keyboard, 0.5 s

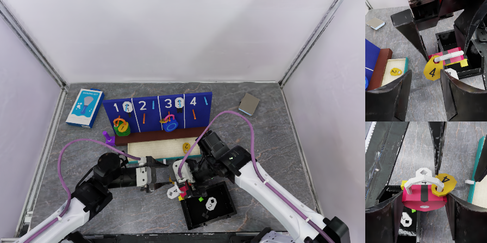R 10 706 132, -76 59 -28, -33 3 94, 66. L -39 680 162, 97 19 14, 12 13 -98, 47. Camera 877, 1 88 47, 100 -1 0

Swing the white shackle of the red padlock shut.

R> r1 w1 i1 x41 L> a2 w3 z2
